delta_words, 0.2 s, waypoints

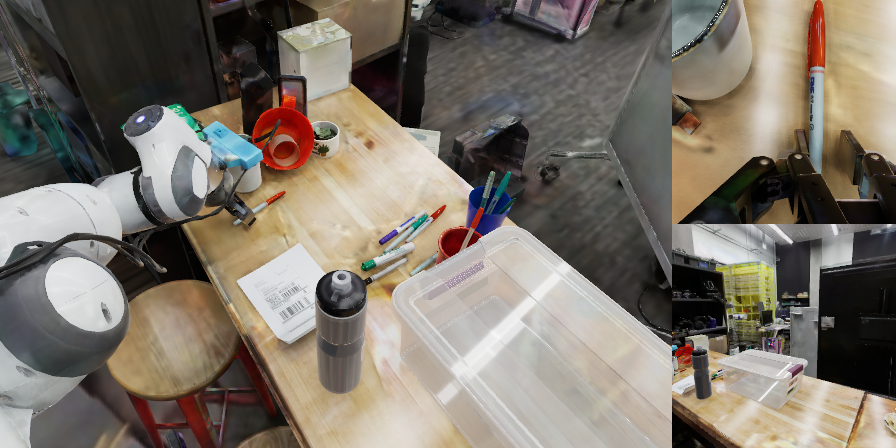R -190 758 731, 30 91 29, 70 -1 -71, 30. Camera 772, 0 73 68, 100 0 0

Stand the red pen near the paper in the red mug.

R left 1 down 5 away 5 tipaway 1 close 30
